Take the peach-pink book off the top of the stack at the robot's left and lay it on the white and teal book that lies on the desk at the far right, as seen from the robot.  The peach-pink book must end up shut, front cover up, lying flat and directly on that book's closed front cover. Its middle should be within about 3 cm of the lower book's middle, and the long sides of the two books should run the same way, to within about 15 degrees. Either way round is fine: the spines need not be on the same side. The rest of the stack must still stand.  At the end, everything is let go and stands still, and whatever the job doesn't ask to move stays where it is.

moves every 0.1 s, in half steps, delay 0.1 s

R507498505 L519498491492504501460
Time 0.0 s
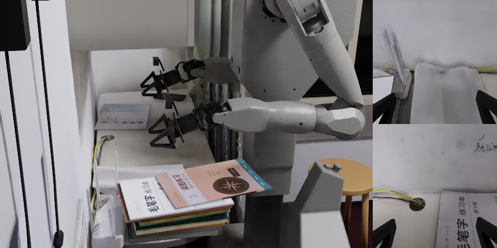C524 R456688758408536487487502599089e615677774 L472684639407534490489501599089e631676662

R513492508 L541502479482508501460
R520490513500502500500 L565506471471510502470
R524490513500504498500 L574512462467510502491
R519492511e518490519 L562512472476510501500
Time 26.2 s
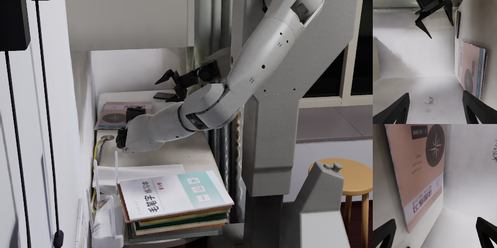C524 R473703791412547511453412498089e613650836 L459697716511501599498600499059e527645601

hold
hold
hold
hold
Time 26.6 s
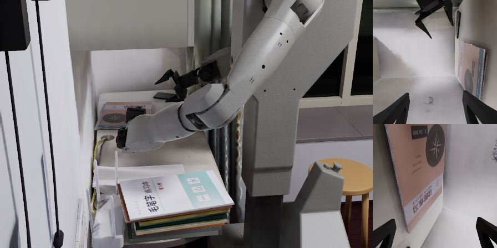C524 R473703791412547511453412498089e613650836 L459697716511501599498600499059e527645601

done
